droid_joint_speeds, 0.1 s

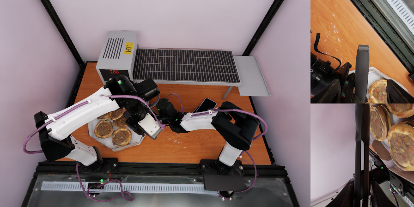R joints 56 100 44 33 -36 93, 169 119 141, -6 95 -31, -28 -32 -91, 17. L joints -57 86 90 -87 17 72, 103 50 243, -17 -27 -95, -76 65 -4, 50. Camera -147 1 851, 52 2 -85, 2 -100 -2

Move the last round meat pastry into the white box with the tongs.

[0.03, 0.05, 0.00, 0.05, 0.05, 0.01, 0.87, -0.07, -0.02, -0.32, 0.31, -0.01, -0.08, 0.50]
